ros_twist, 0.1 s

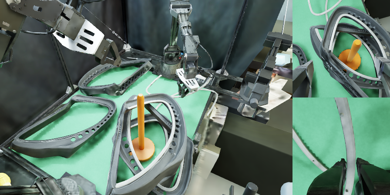R -180 -159 114, 1 -2 -100, -72 70 -2, 11. L -60 209 487, -16 -68 -72, -97 23 0, 74. Camera -335 523 723, 34 -65 -68, -89 -47 1

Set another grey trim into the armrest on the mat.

right_twist: {linear: {x: 0.004, y: -0.002, z: 0.005}, angular: {x: 0.00, y: 0.00, z: 0.00}}
right_gripper: {position: 0.000}
left_twist: {linear: {x: 0.000, y: 0.000, z: 0.000}, angular: {x: 0.00, y: 0.00, z: 0.00}}
left_gripper: {position: 0.075}
